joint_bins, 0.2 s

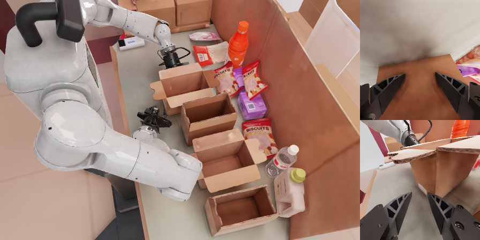R joints -36 -67 -45 -99 61 -31 -39, 242 119 53, 45 81 -37, 83 -54 -16, 38. L joints -117 34 146 -66 159 28 55, 379 230 52, 13 -77 -63, 98 0 19, 82. Camera 159 -496 993, 15 49 -86, 96 -28 0

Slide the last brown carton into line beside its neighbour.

130 119 123 130 110 142 111 110 128 128 128 128 128 128 128 234
